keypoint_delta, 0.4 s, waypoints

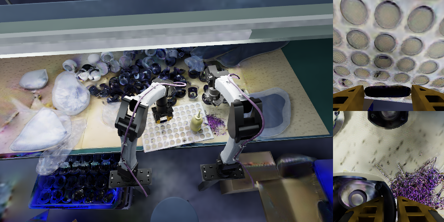R 245 811 522, 21 97 13, 64 -3 -77, 9. L -36 854 437, 2 97 -23, 94 5 32, 43. Camera 921, -2 86 50, 100 2 0

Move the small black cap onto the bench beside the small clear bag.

R390487526469499510470501542 L374488455461500507542506536
